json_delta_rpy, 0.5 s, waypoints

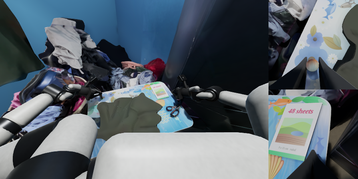R 501 -215 41, 62 42 -66, 45 -88 -14, 0. L 475 283 64, 43 -59 -68, -80 -59 0, 19. Base. Camera 63 59 539, 68 -1 -73, 0 -100 1

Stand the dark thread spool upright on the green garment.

{"right": {"position": {"x": 1.0, "y": -0.9, "z": -0.8}, "rotation": {"roll": -0.1, "pitch": -0.1, "yaw": 0.0}}, "left": {"position": {"x": -1.8, "y": 2.2, "z": -3.8}, "rotation": {"roll": 0.3, "pitch": 0.8, "yaw": 0.7}, "grip": 0.36}}
